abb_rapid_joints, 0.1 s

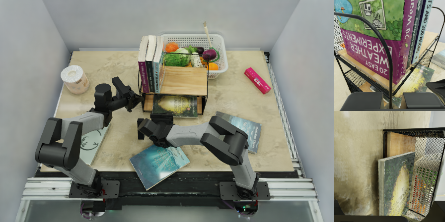R joints 62 118 68 -7 48 -42, 317 -9 47, 83 -2 -56, 56 -1 83, 48. L joints -10 92 38 34 43 13, 375 129 114, 56 -79 -24, -82 -58 2, 3. Camera -154 8 959, 49 0 -87, 1 -100 0
T_ROB_R: MoveAbsJ [62.5,117.7,67.8,-6.8,47.9,-41.5], vmax, fine, tool0;
T_ROB_R: g_MoveTo 48.4;
T_ROB_L: MoveAbsJ [-9.9,91.8,38.0,34.3,43.2,12.8], vmax, fine, tool0;
T_ROB_L: g_MoveTo 2.5;

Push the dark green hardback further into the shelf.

T_ROB_R: MoveAbsJ [60.8,117.4,66.7,-3.4,47.0,-44.7], vmax, fine, tool0;
T_ROB_R: g_MoveTo 50.1;
T_ROB_L: g_MoveTo 0.0;
